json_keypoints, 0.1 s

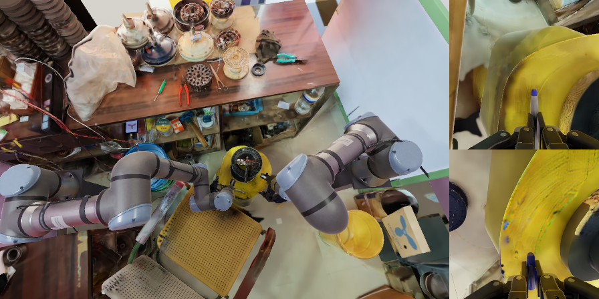R 56 -280 -288, 43 13 -90, 39 87 31, 11. L 1 -71 -290, 33 -16 -93, 83 -42 36, 7. Camera -178 -29 962, 31 -1 -95, -6 -100 0
{"right": {"points": [4.3, -295.5, -181.0, 49.4, -293.7, -293.3, 61.7, -266.4, -283.5]}, "left": {"points": [-37.6, -51.3, -178.3, 12.8, -76.3, -285.1, -9.9, -65.0, -295.0]}}

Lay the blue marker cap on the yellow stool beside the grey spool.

{"right": {"points": [7.1, -295.1, -186.0, 54.5, -288.6, -296.5, 62.4, -271.1, -290.3]}, "left": {"points": [-35.0, -51.5, -182.2, 12.3, -75.1, -290.4, -4.7, -66.7, -297.7]}}
